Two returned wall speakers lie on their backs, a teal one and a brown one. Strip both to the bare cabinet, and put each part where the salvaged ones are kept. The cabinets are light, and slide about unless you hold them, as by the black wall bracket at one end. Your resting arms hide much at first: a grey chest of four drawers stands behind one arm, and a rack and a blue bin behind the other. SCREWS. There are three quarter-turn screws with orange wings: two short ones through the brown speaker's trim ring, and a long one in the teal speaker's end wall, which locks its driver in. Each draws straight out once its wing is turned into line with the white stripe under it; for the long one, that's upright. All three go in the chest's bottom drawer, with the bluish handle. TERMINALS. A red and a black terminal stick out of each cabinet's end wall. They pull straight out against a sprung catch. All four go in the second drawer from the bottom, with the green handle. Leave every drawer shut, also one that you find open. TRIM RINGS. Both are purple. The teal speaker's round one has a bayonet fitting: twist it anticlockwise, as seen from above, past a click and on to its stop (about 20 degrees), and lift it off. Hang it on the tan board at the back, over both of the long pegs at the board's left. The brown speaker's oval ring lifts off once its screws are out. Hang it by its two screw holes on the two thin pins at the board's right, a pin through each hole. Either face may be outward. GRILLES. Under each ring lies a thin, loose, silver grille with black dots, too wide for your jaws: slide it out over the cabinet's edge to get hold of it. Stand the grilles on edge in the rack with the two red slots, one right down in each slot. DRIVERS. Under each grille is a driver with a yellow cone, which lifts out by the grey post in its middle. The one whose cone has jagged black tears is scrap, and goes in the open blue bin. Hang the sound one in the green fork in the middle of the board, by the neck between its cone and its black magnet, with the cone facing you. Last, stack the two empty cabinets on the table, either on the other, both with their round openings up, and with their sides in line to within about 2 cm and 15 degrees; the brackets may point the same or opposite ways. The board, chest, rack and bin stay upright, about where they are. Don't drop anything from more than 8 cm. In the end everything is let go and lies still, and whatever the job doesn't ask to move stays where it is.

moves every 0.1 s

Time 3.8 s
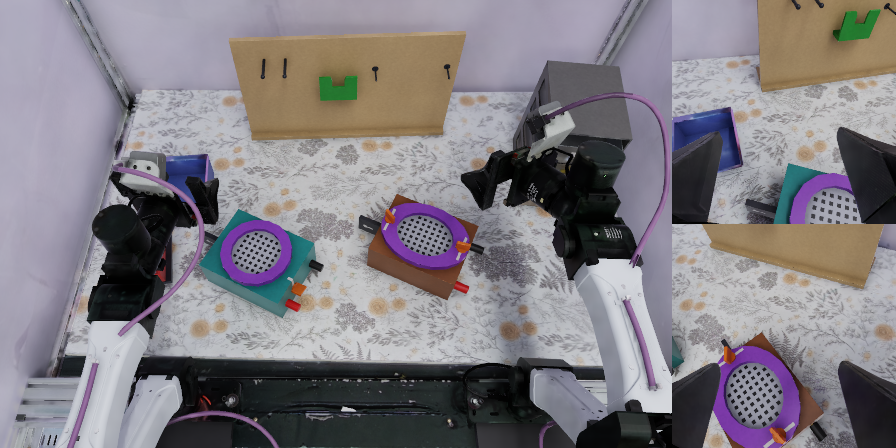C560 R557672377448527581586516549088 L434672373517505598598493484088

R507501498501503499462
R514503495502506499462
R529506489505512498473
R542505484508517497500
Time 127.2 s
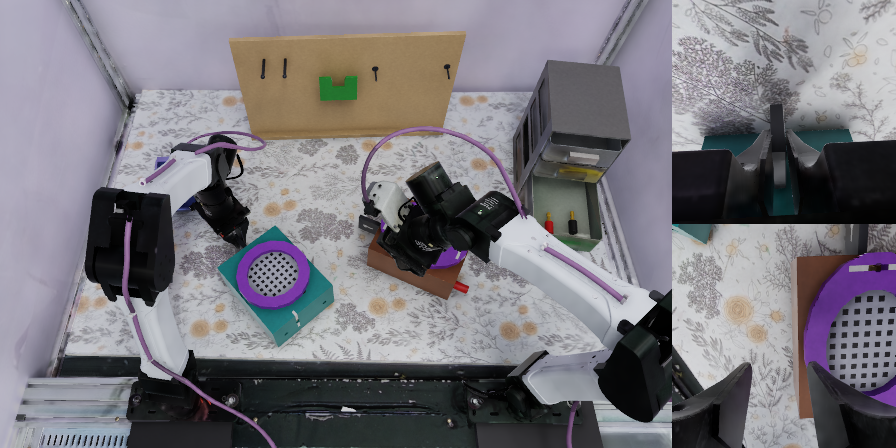C560 R521705350452584525542497591042 L442736373498600503574499567010

R428503476498468494500 L495499508503500502491
R429503475498467493500 L495499508503500502491
R428503473498466493500 L495498508503500502491
R428504470497465493500 L495499508503500502491
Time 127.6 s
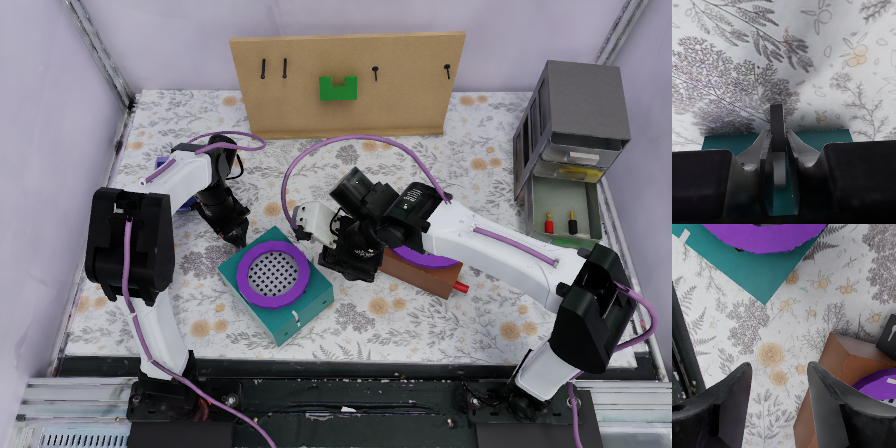C560 R497705345451587508510496599042 L442736373498600503574499567010

R431504468496465493500 L495499508503500502491
R438504471496468494500 L495499507503500502491
R444504473497471494500 L495498508503500502491
R459510477497477495500 L495498508503500502491
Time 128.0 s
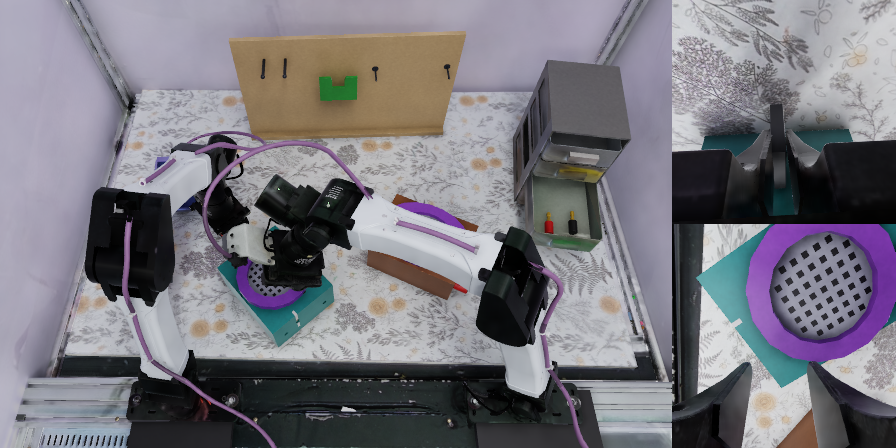C560 R473705339453588493479496598042 L442736373498600503574499567010

R470516481498482496500 L495499508503500502491
R488523483497488496500 L495499508503500502491
R498524487497493496500 L495499508503500502491
R501517489498495498500 L495499508503500502491
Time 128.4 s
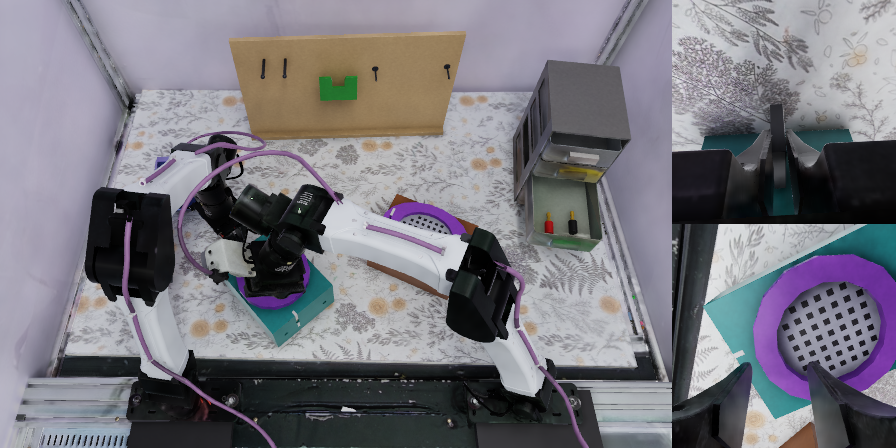C560 R468710337456589488470498595042 L442736373498600503574499567010

R501514490498496498500 L495499508503500502491
R501511490498497498500 L495499508503500502491
R500508490498497499500 L495499508503500502491
R501508490498497499500 L495499508503500502491
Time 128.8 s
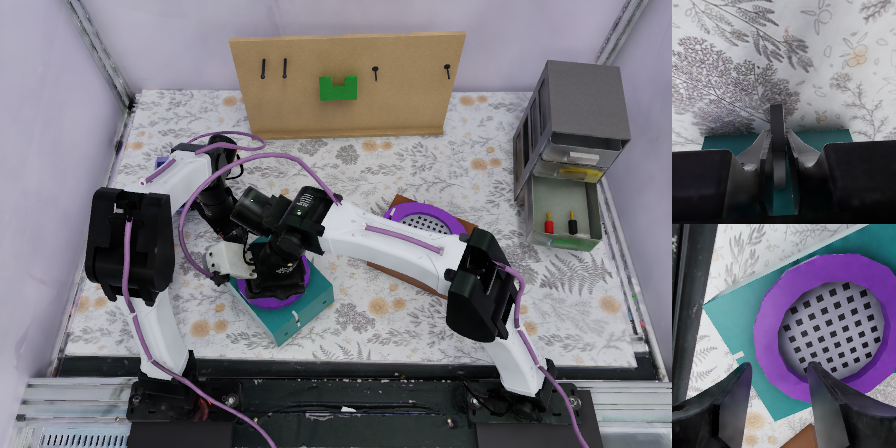C560 R468711337457589488469498595042 L442736373498600503574499567010

R500508490498497499500 L495499508503500502491
R501508491498498499500 L495499508503500502491
R501504493 L495499508503500502491
R501502496 L495499508503500502491
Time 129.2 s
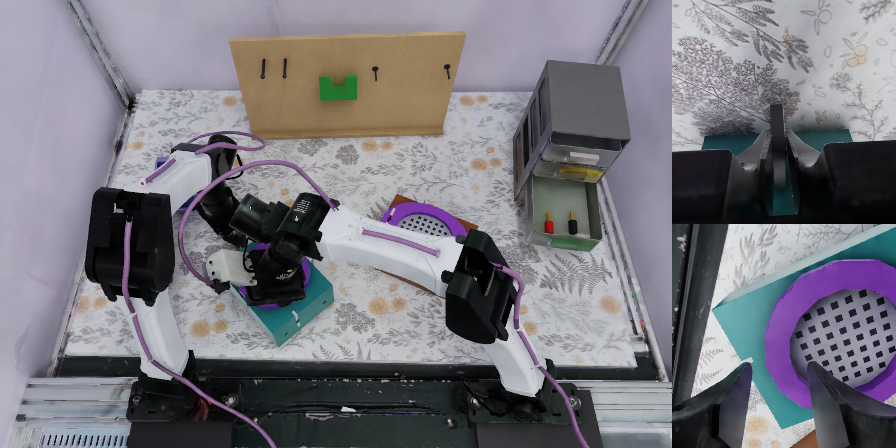C560 R468713334458590486467500594042 L442736373498600503574499567010

L495499508503500502491
R500497501 L495499508503500502491
R500497501 L495499508503500502491
R500498501 L495499508503500502491
R500498501 L495499508503500502491
R500497501 L495499508503500502491
R500498501 L495498508503500502491
R500498501 L495499508503500502491
R500498501 L495499508503500502491
R500498500 L495498508503500502491
R499506501 L495498508503500502491
R497514501501501502500 L495499508503500502491
R499521500500501501500 L495499508503500502491
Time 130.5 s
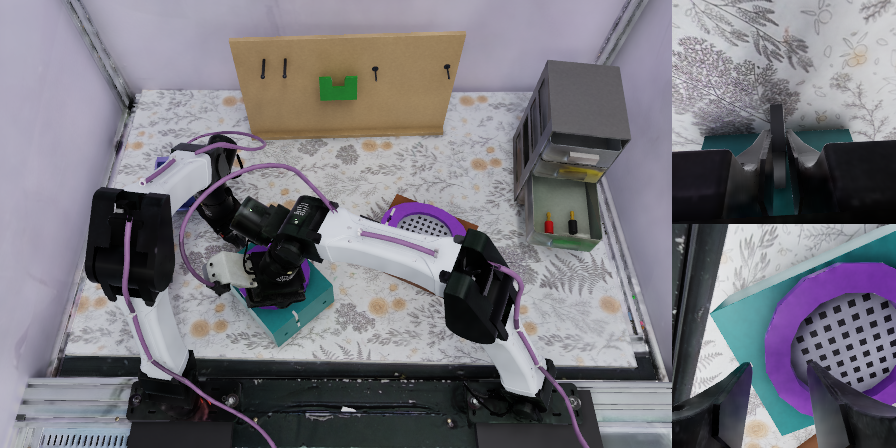C560 R468716334458590485467500594042 L442736373498600503574499567010

R502524499500501500500 L495499508503500502491
R499512500 L495499508503500502491
R497503501 L495499508503500502491
R497500501 L495499508503500502491
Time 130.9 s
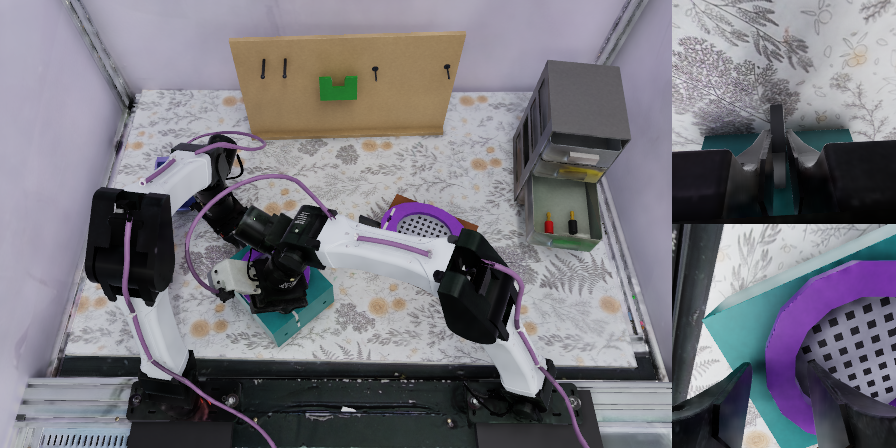C560 R468721334458590485467500594042 L442736373498600503574499567010

L495499507503500502491
L495499508503500502491
L495499508503500502491
L495499507503500502491
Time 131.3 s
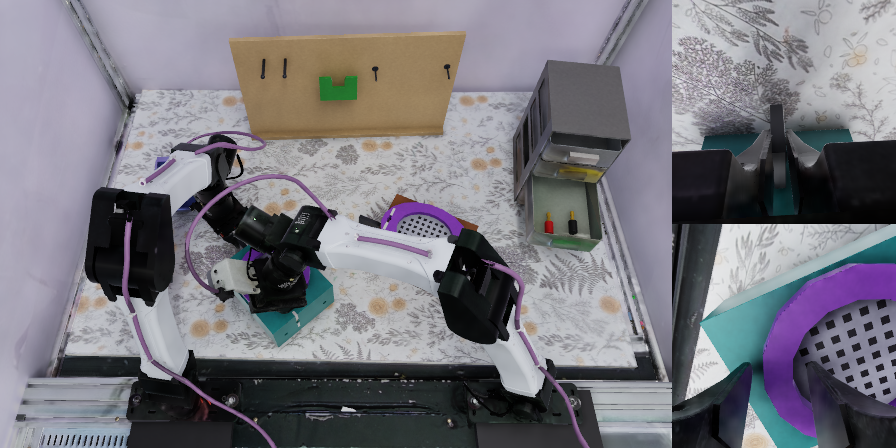C560 R468721334457589485467500594042 L442736373498600503574499567010

L495499508503500502491
L495499507503500502491
L495499508503500502491
L495499508503500502491
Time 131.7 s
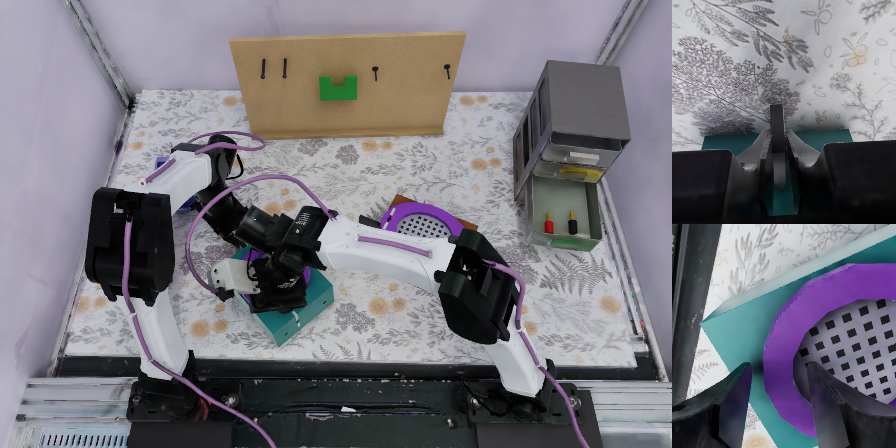C560 R468721334457589486467500595042 L442736373498600503574499567010

L495499508503500502491
L495499508503500502491
R501500499500500499460 L495499508503500502491
R501500499500500499460 L495499507503500502491
R501500499500500499470 L495499508503500502491
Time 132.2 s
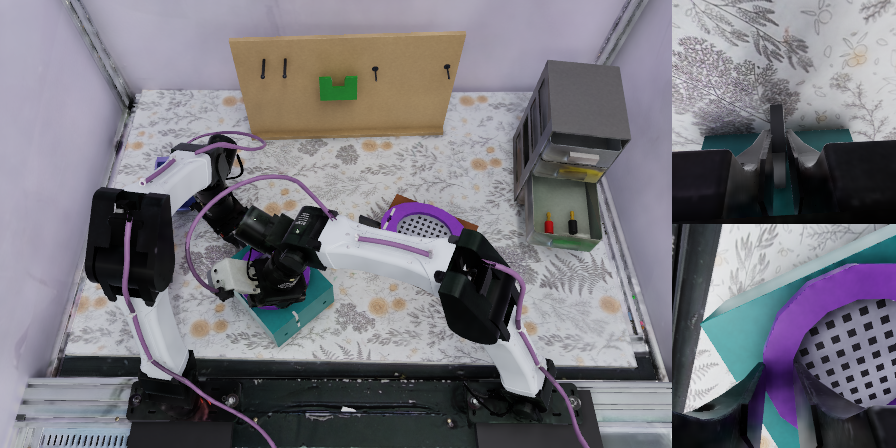C560 R468721334457589486468500595021 L442736373498600503574499567010

R502500499500500499480 L495499508503500502491
R501500499500500499480 L495499508503500502491
R502500500500500499480 L495499508503500502491
R504500500500494499490 L495499508503500502491
R507500499500488499490 L495499508503500502491
R508500501501485499490 L495499507503500502491
R509499503501483500490 L495499508503500502491
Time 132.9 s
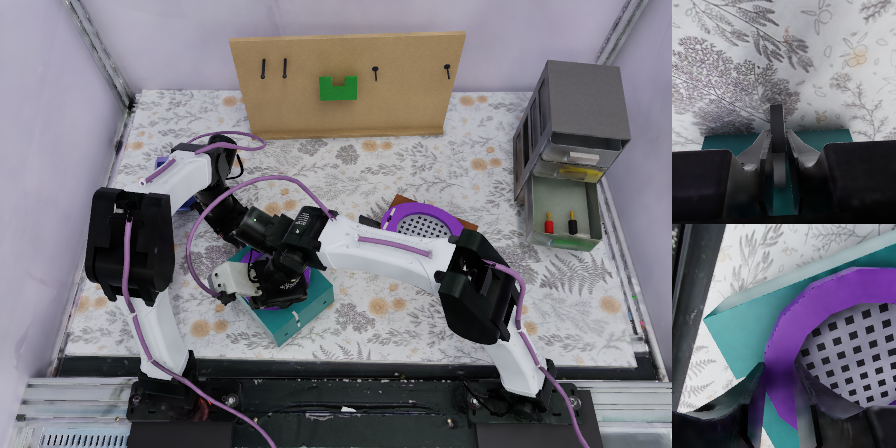C560 R468721334458589484461498592020 L442736373498600503574499567010

R508499502502485502490 L495499508503500502491
R506498501502486503490 L495499508503500502491
R505498501502487504490 L496499507503501502492
R504498500502487504490 L496499507503501502491
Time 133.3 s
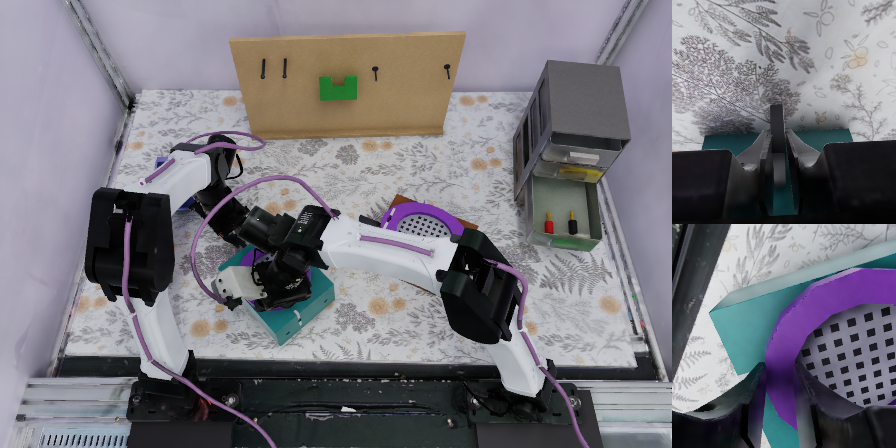C560 R470721334459589482454496589020 L442736373498600503573499569010

R504497500502487504490 L496499507503502502491
R503497499502487504490 L496499507503502502491
R503496499501487504490 L496499507503502502491
R503496499501488504490 L496500507503503502491
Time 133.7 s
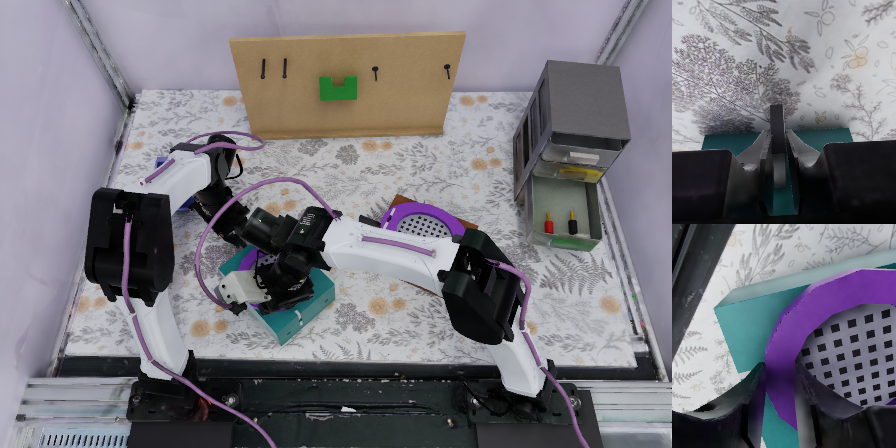C560 R470721334459589481448495585020 L442735373498600503572499569010

R502495500501490504490 L496500508503503502491
R502495500500491504490 L496500508503503502491
R502495500500492503490 L496500508503503502491
R502495500500493503490 L496500508503503502491
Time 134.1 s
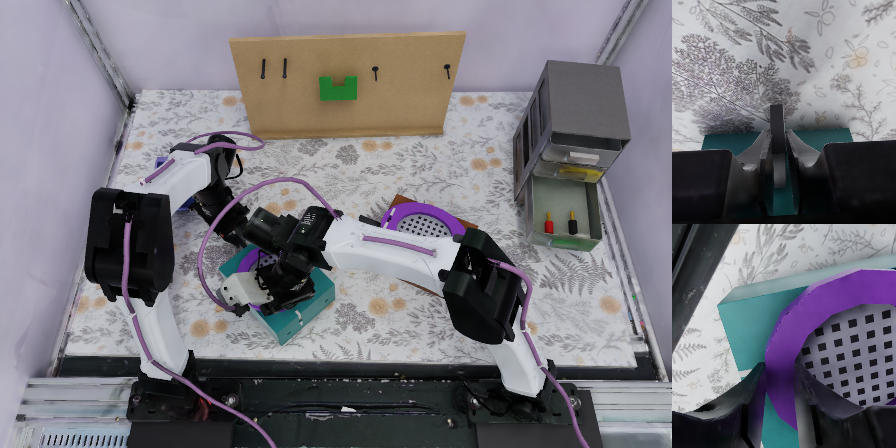C560 R471721333459589479445494583020 L442735373498600503572499569010

R501495500500494503490 L496500508503503502491
R500495500500496503490 L496500508503503502491
R500496500 L496500508503503502491
R499496500 L496500508503503502491
